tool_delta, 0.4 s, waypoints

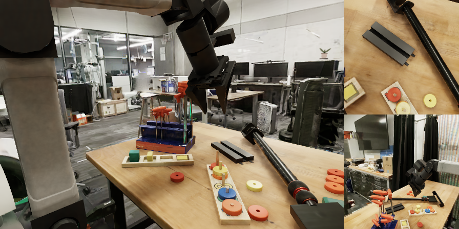R 97 94 467, 42 81 42, 80 -12 -58, 47. Camera 277, -1 22 98, 100 3 0

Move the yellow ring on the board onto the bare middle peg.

R455511566520456450501
